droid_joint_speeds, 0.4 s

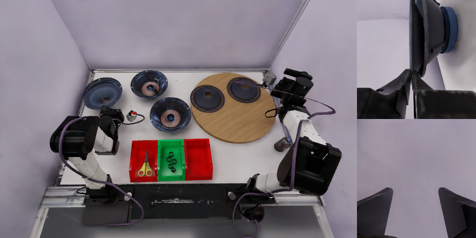R joints -22 84 56 15 1 -88, 425 -514 272, 90 -38 -23, 20 -12 97, 70. L joints -1 107 20 78 -11 87, 401 370 107, 97 18 -14, -14 -5 -99, 2. Camera -112 10 856, 51 -1 -86, -1 -100 0

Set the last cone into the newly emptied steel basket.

[0.00, 0.00, 0.00, 0.00, 0.00, 0.00, 0.19, -0.01, 0.00, 0.00, 0.00, -0.01, -0.01, 0.41]
